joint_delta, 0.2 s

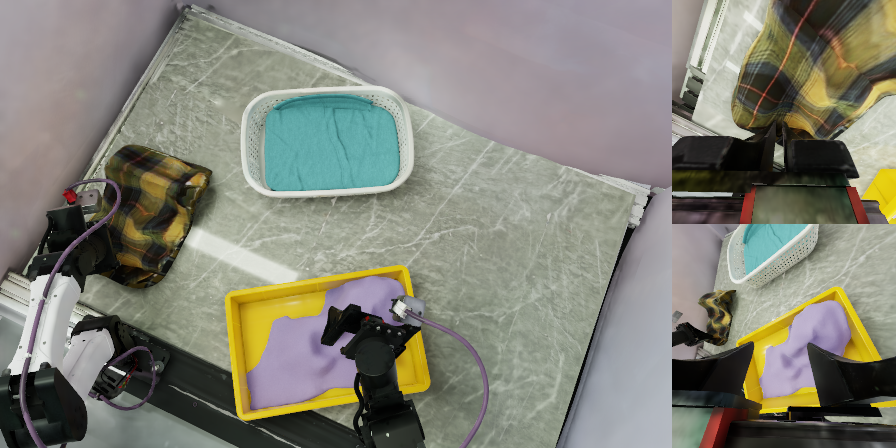R joints 41 52 38 -17 9 37, 234 -107 179, 74 44 -50, 20 -87 -46, 86. L joints 34 55 27 -36 -1 -1, 156 410 39, 36 26 -90, 58 -81 0, 9. Camera 87 -132 1241, 26 12 -96, 41 -91 0

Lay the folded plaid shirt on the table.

L498499503495497494511
